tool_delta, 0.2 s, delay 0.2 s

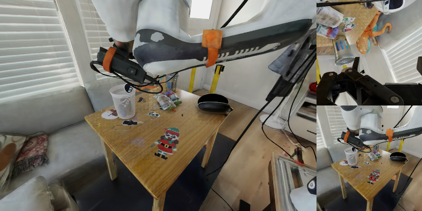R -81 127 522, -2 62 79, -92 -33 23, 87. Camera 376, 0 52 85, 100 -1 0

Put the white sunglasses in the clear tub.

R501494496504505498501
